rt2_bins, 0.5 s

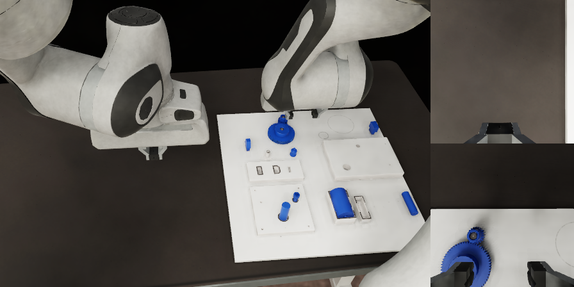R 545 -277 62, 15 -1 -99, -5 -100 0, 47. L 409 56 129, 0 0 -100, -6 -100 0, 0. Camera -98 27 708, 66 -11 -74, -14 -99 2

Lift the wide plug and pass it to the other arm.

0 119 70 130 126 83 131 101 128 128 128 128 128 128 255
